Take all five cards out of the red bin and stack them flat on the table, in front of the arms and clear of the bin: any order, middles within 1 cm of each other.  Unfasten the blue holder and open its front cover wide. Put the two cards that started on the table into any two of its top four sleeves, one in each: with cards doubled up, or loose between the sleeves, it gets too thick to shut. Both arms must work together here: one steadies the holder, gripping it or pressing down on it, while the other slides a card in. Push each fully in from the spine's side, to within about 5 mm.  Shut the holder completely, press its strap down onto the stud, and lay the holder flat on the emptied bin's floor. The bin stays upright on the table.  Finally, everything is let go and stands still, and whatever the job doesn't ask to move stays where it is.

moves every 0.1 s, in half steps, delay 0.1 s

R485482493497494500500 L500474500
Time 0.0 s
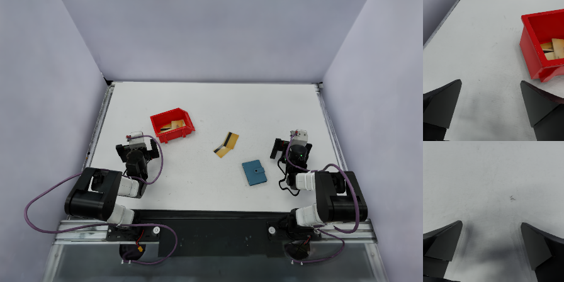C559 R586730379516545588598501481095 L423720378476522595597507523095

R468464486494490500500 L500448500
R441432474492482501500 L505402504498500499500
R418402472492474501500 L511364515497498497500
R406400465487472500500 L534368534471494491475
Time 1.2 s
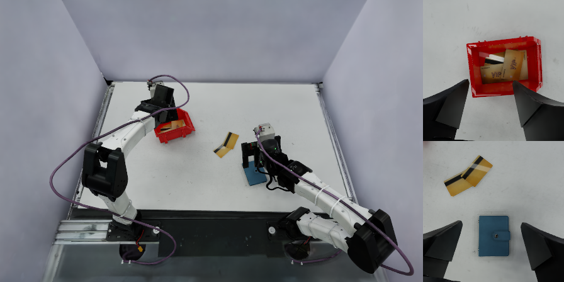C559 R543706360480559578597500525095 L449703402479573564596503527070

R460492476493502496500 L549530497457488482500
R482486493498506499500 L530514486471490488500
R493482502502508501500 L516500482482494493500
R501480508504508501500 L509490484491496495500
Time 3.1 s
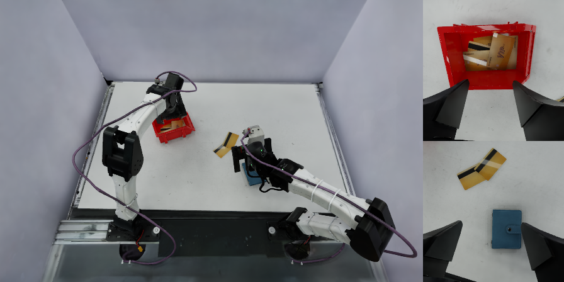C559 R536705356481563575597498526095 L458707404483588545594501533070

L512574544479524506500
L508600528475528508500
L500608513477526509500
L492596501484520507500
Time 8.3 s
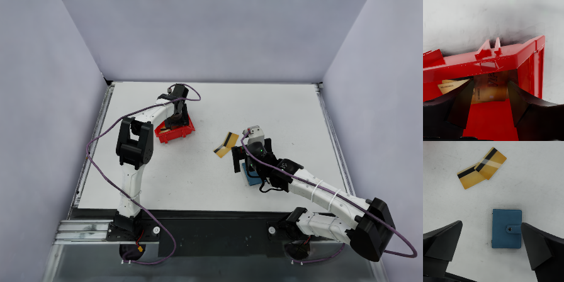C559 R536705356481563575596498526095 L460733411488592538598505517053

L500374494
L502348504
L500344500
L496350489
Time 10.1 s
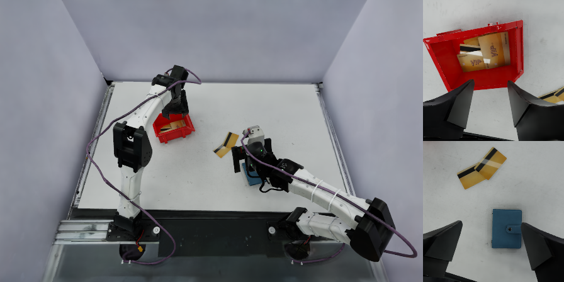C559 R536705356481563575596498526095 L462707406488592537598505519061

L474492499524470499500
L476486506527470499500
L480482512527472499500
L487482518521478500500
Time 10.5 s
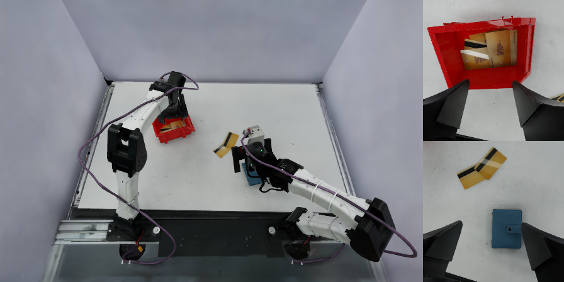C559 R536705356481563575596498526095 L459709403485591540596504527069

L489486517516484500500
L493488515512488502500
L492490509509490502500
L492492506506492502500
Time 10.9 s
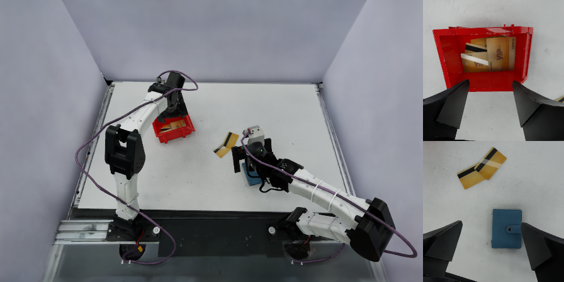C559 R536705356481563575596498526095 L458708404484588544595502532069

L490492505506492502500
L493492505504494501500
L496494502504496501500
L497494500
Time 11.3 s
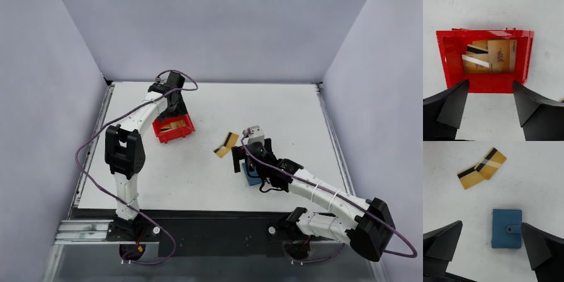C559 R536705356481563575596498526095 L458708405482588545594502534069

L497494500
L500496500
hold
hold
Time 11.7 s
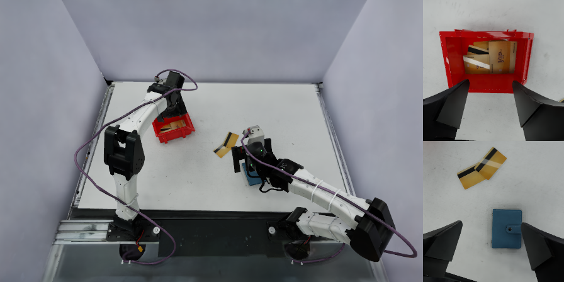C559 R536705356481563575596498526095 L457707405481587546594501535069

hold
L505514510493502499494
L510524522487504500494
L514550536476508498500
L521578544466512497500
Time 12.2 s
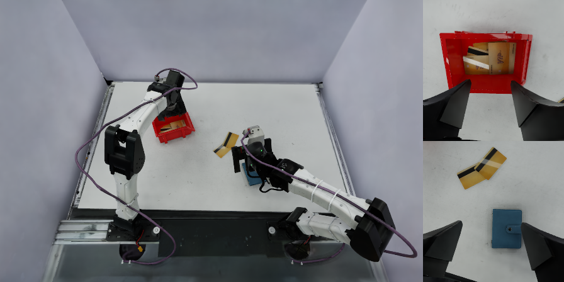C559 R536705356481563575596498526095 L458706407481587546593501536064

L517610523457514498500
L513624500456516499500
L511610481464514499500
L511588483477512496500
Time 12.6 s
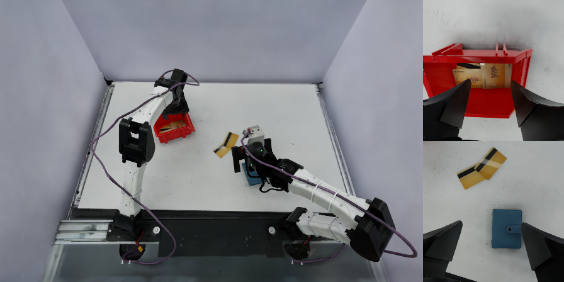C559 R536705356481563575596498526095 L459720414482592535594506533063

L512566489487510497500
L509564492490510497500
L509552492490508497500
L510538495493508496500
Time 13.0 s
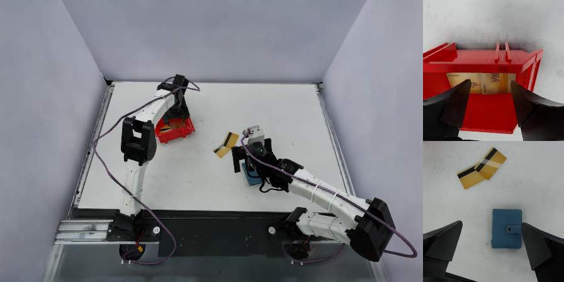C559 R536705356481563575596498526095 L459727412482593531595507532063

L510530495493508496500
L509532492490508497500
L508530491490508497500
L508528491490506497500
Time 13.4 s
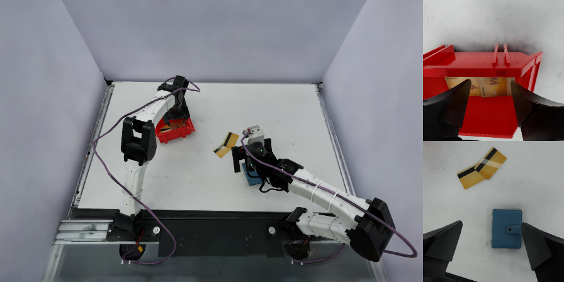C559 R536705356481563575596498526095 L459728413483593532595507531063

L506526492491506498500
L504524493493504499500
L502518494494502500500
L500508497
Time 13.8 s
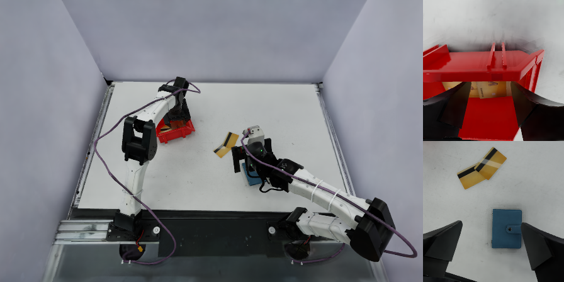C559 R536705356481563575596498526095 L460730412485594529596506528063

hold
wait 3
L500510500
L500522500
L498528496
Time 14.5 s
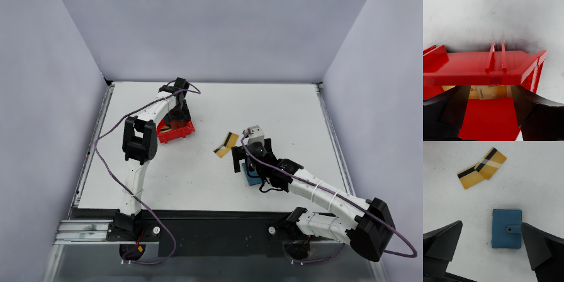C559 R536705356481563575596498526095 L460731412485595528596507528063

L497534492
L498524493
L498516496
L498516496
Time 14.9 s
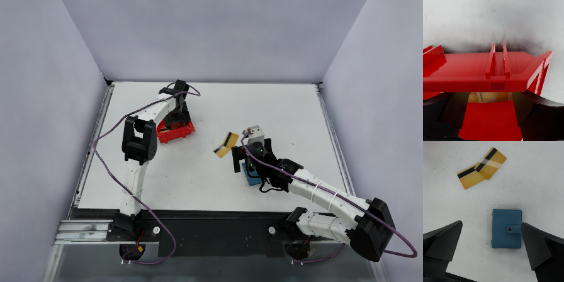C559 R536705356481563575596498526095 L460734411485595529596506528063

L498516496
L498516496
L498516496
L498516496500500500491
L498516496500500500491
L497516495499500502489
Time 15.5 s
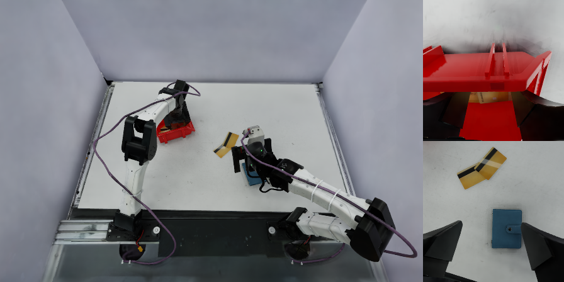C559 R536705356481563575596498526095 L460734412486595529596506528058

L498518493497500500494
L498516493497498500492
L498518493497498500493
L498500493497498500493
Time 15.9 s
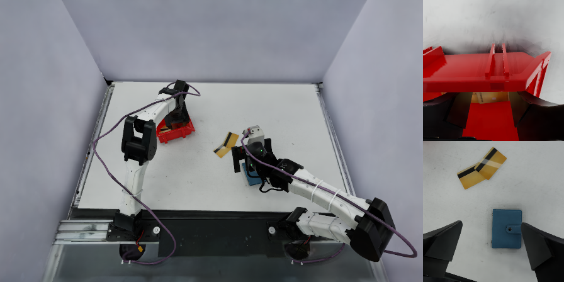C559 R536705356481563575596498526095 L460734412486594530596506528054

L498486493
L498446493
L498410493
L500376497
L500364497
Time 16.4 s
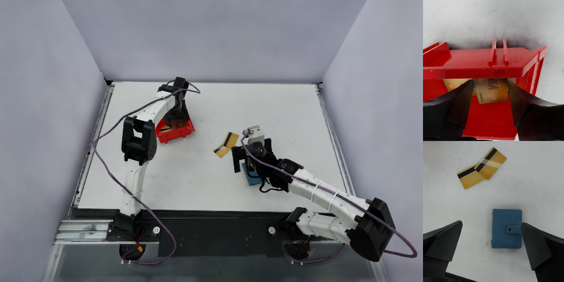C559 R536705356481563575596498526095 L460727412486594529596506528054

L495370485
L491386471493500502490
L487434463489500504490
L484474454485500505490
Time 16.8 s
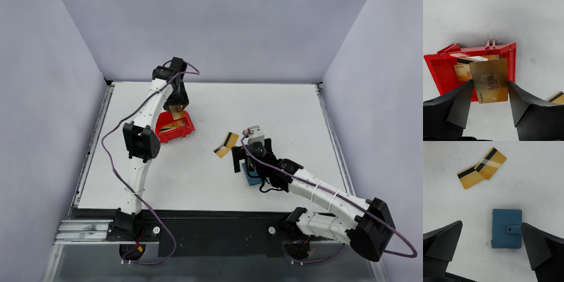C559 R536705356481563575596498526095 L462705416488592537596501528054

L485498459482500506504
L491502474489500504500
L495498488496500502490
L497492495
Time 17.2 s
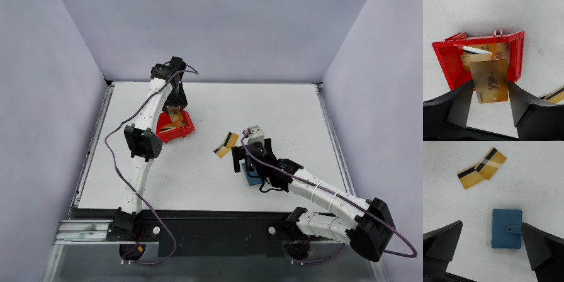C559 R536705356481563575596498526095 L460704411486594530596506528054

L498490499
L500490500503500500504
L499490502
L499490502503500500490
